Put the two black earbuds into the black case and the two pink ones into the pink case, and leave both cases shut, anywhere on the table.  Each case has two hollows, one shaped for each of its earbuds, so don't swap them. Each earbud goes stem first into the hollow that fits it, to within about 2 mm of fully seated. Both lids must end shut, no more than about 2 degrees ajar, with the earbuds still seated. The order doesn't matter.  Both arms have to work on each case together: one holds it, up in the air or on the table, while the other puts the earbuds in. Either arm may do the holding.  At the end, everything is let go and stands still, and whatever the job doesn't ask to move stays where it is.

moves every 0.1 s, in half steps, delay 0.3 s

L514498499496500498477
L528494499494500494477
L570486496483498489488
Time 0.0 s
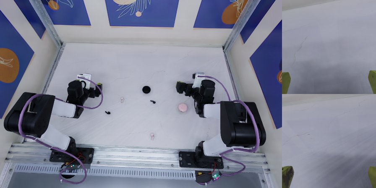C559 R560689382478542588597520514094 L426692384507541591599511488095

L606468499477498483500
L634454503475494481500
L638462499469488484500
L634490487461482490500
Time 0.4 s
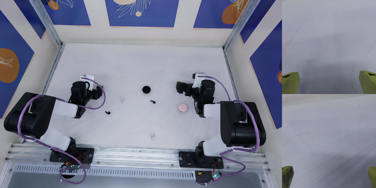C559 R560689382478542588597520514094 L433695382510548587599508485073

L629510481458478494500
L621530480458476502500
L617538478460476508500
L605534481468476510500
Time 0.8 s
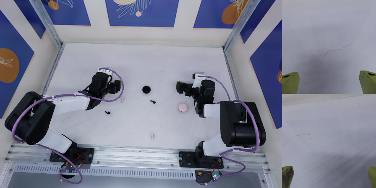C559 R560689382478542588597520514094 L461686383518556581598496481073

L597530483477478511500
L577526484483480513500
L565524487487482515500
L550522491491486514500
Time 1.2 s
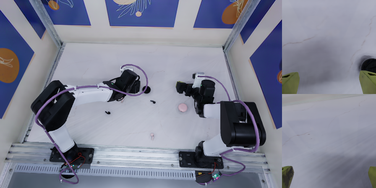C559 R560689382478542588597520514094 L485690381514569571599494487073

L540520494495488512500
L522514495497490512500
L514510495499492510500
L504502498501492510500
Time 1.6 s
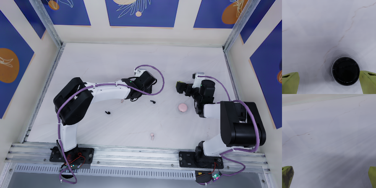C559 R560689382478542588597520514094 L499694379508574567600496491073

L498500500500494508500
L496498502502494508500
L496498502502496506500
L498498502502496506500
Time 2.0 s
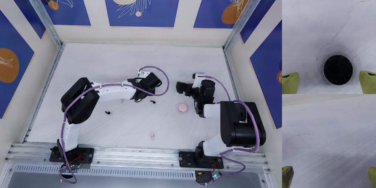C559 R560689382478542588597520514094 L502696379505575566600498494073

L498498502500496506500
L500498502500498506500
hold
hold
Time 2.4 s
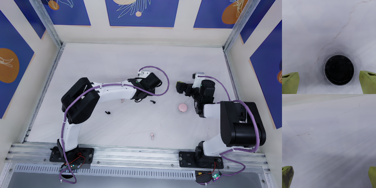C559 R560689382478542588597520514094 L502696379504575566600499495073

hold
hold
hold
L510506505502490500500
